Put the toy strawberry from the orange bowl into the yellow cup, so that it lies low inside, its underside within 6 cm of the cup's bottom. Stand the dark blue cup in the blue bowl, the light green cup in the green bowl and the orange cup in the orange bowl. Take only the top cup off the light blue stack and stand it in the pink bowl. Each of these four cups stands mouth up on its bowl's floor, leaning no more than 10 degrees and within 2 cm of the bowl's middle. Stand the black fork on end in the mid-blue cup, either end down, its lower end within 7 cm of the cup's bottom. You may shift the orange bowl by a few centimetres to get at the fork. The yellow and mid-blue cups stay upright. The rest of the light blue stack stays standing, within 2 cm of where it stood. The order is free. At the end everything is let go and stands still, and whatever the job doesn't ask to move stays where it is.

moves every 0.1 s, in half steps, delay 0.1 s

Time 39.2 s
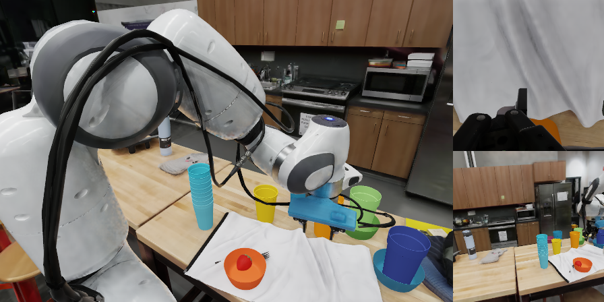C526 R554633385507599513410501543065e464511319

R395510500515472497500
R395510500515472497500
R395510503515472497500
R395510503515472497500
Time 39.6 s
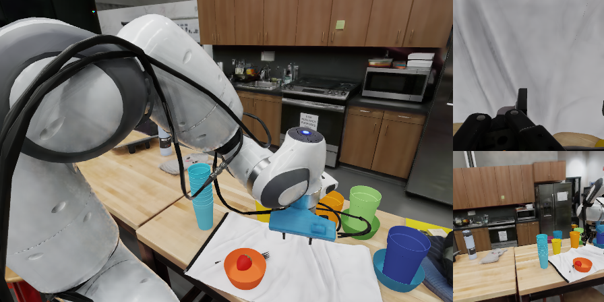C526 R540636385506598519405500532065e458510313

R397508504515472497500
R397508504515472497500
R397508504516472498500
R426502503513478498500
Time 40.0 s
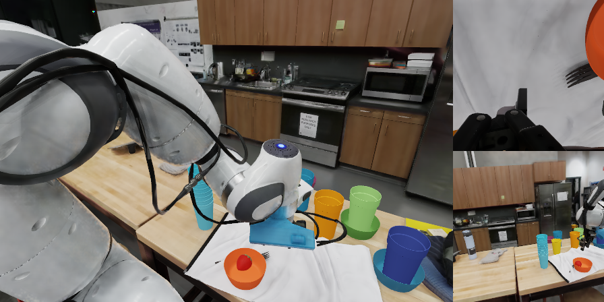C526 R526640385504597524402500520065e453511306

R432500504513480498500
R439498507512482499500
R440500508512482499500
R453496509510486500500
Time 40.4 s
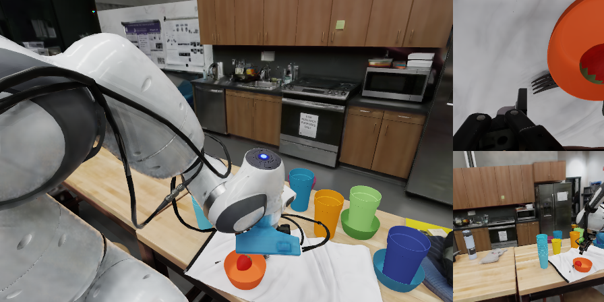C526 R517642384503596527401500511065e451512300

R460496509510486500500
R464494508510488500500
R467494509510488500500
R468494510510490500500
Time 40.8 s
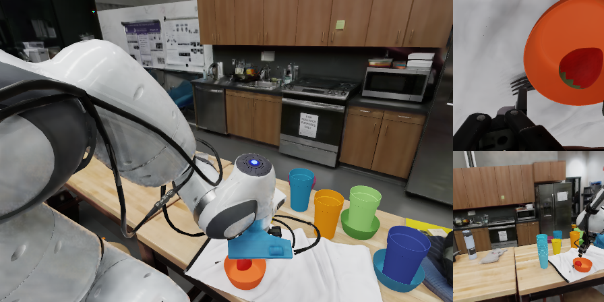C526 R511644384502596529400500506065e450512297

R471494511510490500500
R471494511510490500500
R471496508507490500500
R473498504504490499500
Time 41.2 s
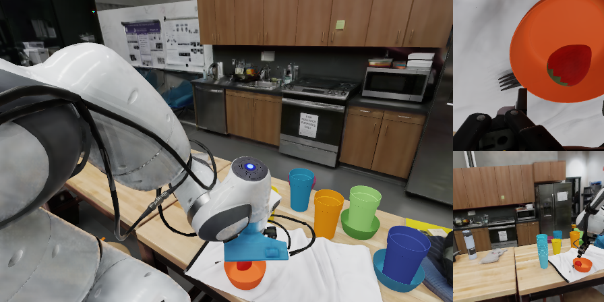C526 R508644386501594533400499503065e448513296

R482500495502492499500
R487500495500494500500e470502509
R489498495500494503500
R489498498500494503500
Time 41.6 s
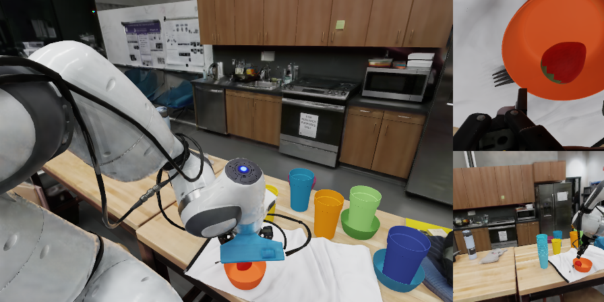C526 R507644386502594534400502502065e443512300

R487496499501494504500
R488496501501494504500
R491494501
R495492503
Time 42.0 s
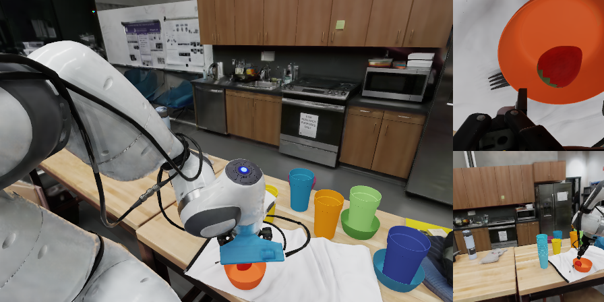C526 R505645385501594533400501500065e442512300

R499492506
R502492506
R502494503
R502496503
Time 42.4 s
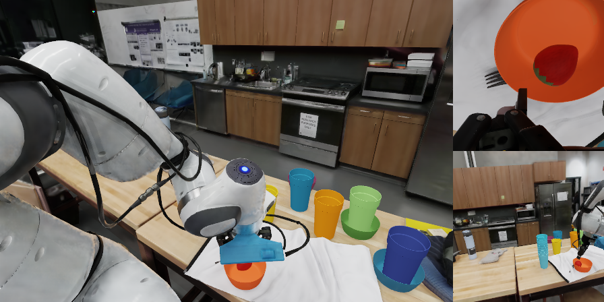C526 R505644385500594534400500499065e441513300

hold
hold
hold
hold
R503512505497512500488
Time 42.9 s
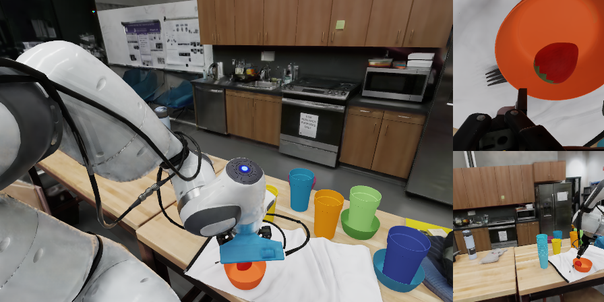C526 R505643385500594534400500499065e441513299

R503524508494522502488
R504542509491534501491
R508560511487540499500
R509576509489532498500
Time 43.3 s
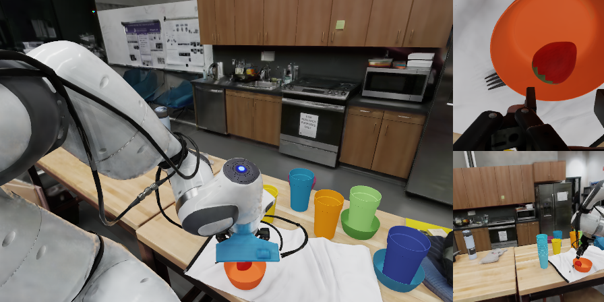C526 R505645386502594533400499508053e442512302

R506584505492522499500
R505578507494512499500
R509568506494506499500
R512554504495502496500
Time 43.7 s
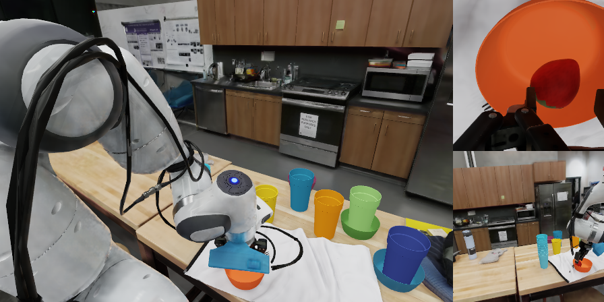C526 R504654387504595531402498519053e451510312

R517542503494500495500
R517534500495500493500
R516526498495500493500
R515520497495500493460
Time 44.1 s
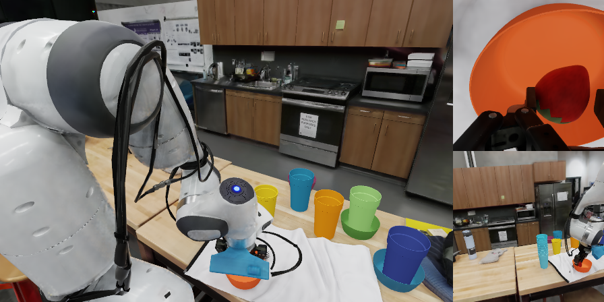C526 R504659388503595531402496519053e458510319

R515516494493500493460
R514512492494500492460
R513512491493500493460
R513512491493500493460
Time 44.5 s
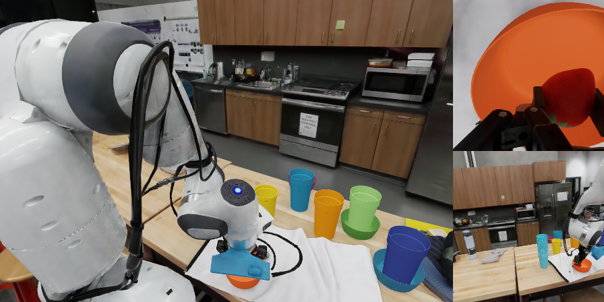C526 R504659388503595531402497519042e460510321

R510512490494500495460
R509512491495502496490
R506512491e499502520
R505512489
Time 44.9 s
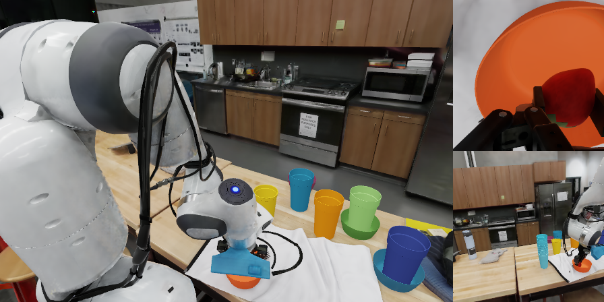C526 R505660389505595531402499519042e460510322

R505512489
R505474489
R505438489
R502392489e348510374
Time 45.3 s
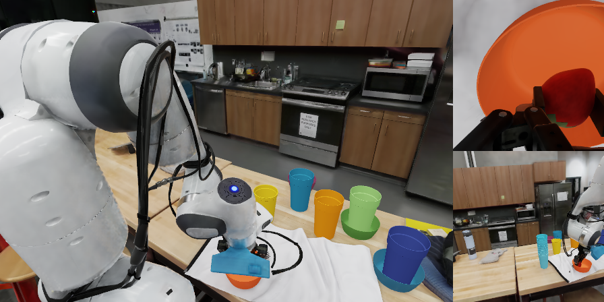C526 R506659389506595530402500519042e458510321

R493350483e297526340
R498322480499504498490
R499362467498506494490
R500368473495506493490
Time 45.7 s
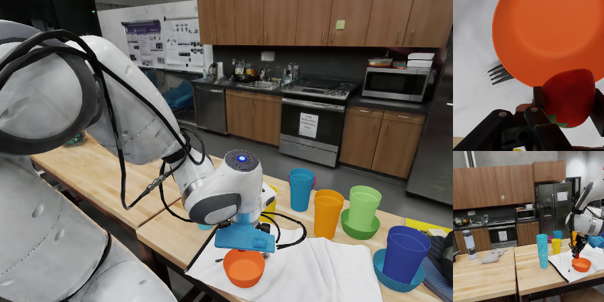C526 R507642393502595530401497517042e443511309

R506404498490506497490
R517426525484506499490
R519454523486506500490
R526478538484504502490
